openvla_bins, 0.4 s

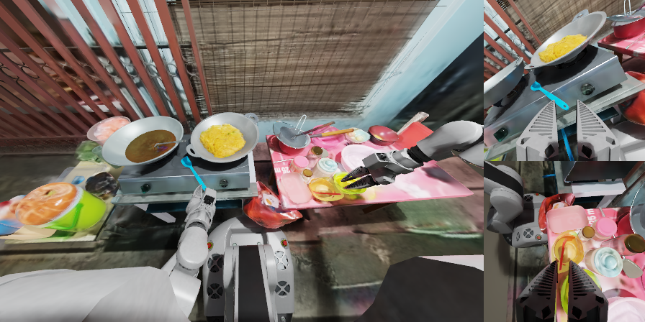R 485 106 629, -29 51 81, 9 -83 55, 28. L -166 135 633, -13 -29 95, 88 41 24, 50. Base. Head 0 54. Camera 619, -1 -60 -80

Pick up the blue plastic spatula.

128 128 128 128 128 128 60 108 123 121 134 146 38 125 128 128 128 128 128
